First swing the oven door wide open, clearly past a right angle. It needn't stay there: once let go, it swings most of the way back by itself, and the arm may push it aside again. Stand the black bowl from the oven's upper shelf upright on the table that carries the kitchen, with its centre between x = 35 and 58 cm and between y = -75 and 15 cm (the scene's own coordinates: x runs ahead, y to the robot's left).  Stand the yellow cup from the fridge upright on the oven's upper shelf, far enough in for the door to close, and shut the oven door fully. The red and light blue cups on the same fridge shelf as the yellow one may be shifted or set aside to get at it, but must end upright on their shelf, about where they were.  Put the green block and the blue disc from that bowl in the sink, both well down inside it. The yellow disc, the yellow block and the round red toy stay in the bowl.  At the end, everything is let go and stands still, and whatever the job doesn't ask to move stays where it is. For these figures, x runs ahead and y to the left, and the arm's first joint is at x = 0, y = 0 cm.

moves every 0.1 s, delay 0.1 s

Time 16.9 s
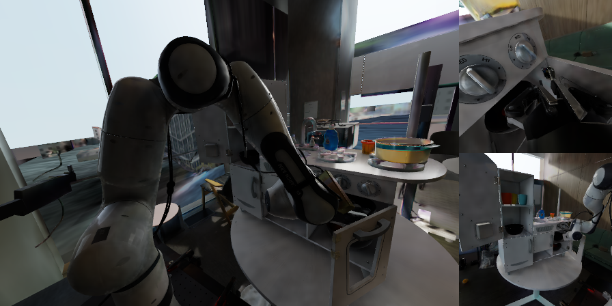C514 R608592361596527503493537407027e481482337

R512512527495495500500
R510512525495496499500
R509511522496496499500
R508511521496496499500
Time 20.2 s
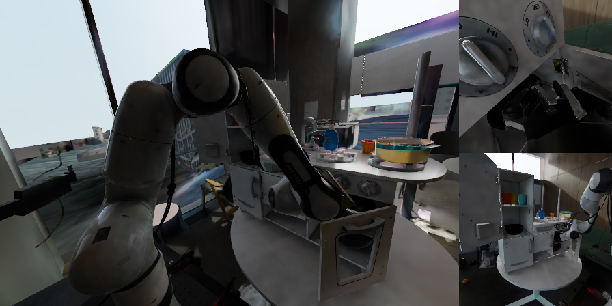C514 R611597369594534507495534406039e485485339

R509510511506500510500
R509510511506500508500
R509509509505501506500
R508510508504501504500
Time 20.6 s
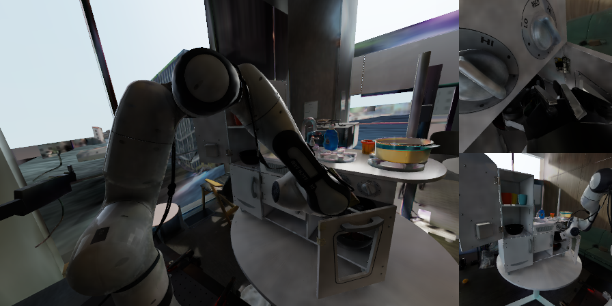C514 R611597370591540509493537408039e485485338

R508510507503501503500
R508510507502501502500
R508510507502501502500
R507509505
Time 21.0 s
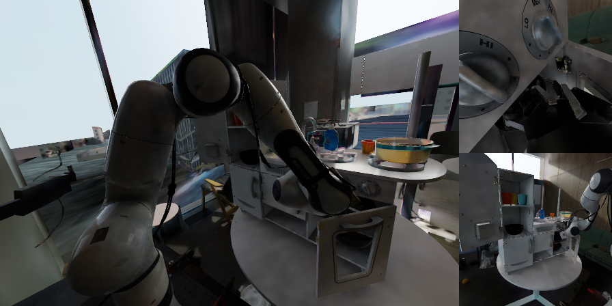C514 R612598371591541510493538408039e486486338

R505507503
R503504501
hold
hold
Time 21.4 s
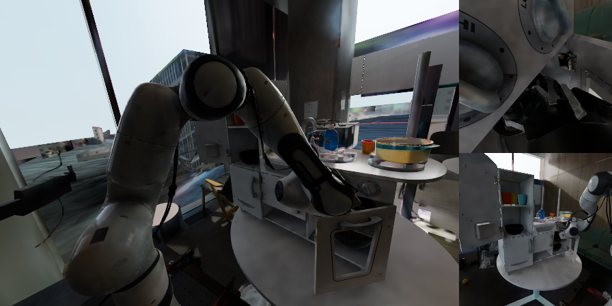C514 R614600372590542509491539409039e488488339

R499497499
R498497499
R498498499
R498498499
R498498499
R498498499
R498498499
R498498499
R498498499
R498498499
R498498499
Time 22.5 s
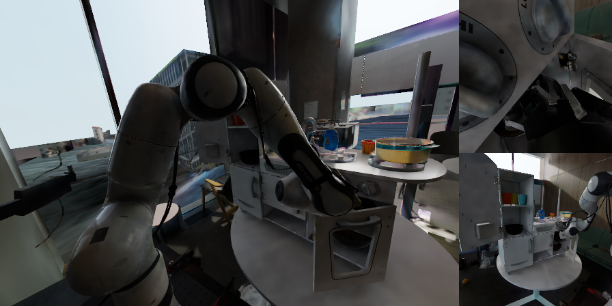C514 R614600372590542509491540409039e488488339

R498499499
R498500499
R498500499
hold
